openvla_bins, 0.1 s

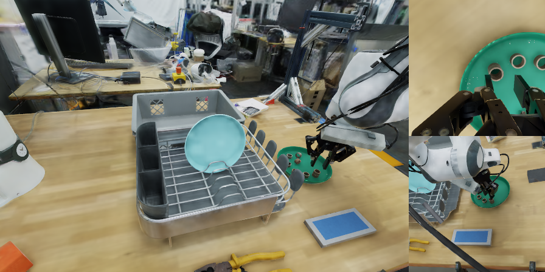R 371 90 639, -5 82 57, -94 -23 24, 32. Camera 480, 5 -81 -58

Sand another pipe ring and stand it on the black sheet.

128 128 128 128 128 128 92
